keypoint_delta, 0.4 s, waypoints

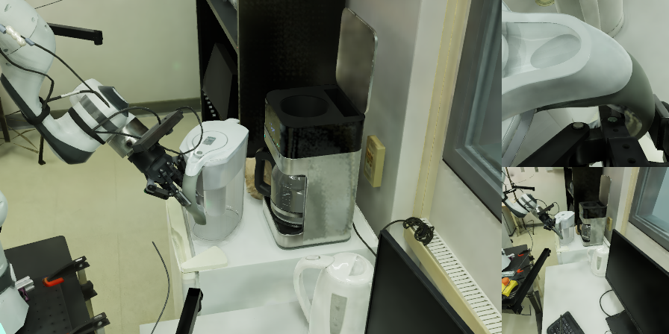R -143 813 1161, 69 67 -27, -49 16 -86, 23. Camera 1005, 0 53 85, 100 0 0

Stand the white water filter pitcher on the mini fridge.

R506523517492504493515498530
